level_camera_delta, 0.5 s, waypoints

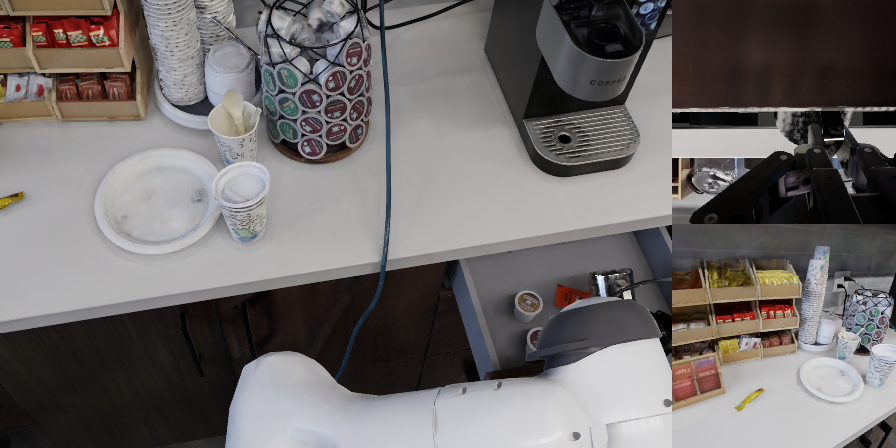R 489 1137 588, -12 40 91, -99 0 -14, 15. Camera 1107, 0 83 55, 100 0 0

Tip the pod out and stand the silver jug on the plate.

R499501499498500501485
